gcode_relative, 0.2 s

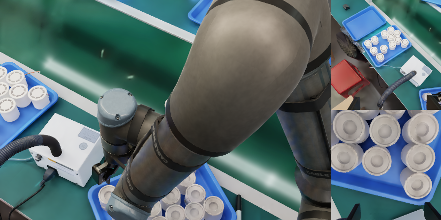R 405 21 115, 8 4 -100, -38 92 1, 87. L 371 301 627, 47 3 -88, 1 -100 -3, 87. Camera -74 65 1057, 54 -18 -82, -32 -95 0

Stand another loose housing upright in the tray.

T1 G91 G1 X25.0 Y-48.9 Z-5.1 A2.8 B-4.0 C9.9 S87.3
